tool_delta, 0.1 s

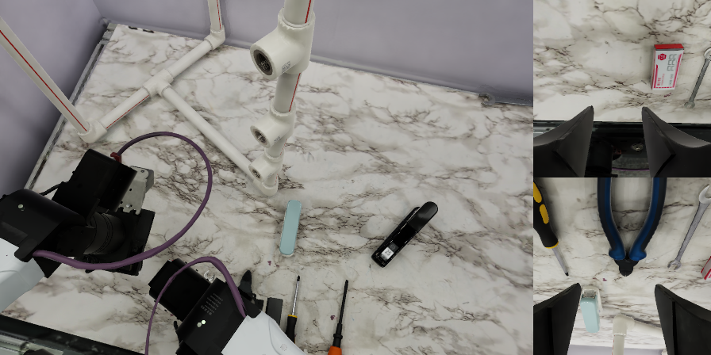R -33 666 43, 4 100 -2, -99 4 16, 76. L -233 641 119, 4 98 19, 98 0 -21, 50. Camera 746, 1 92 38, 100 -1 0

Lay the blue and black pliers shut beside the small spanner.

R500502493497500501500
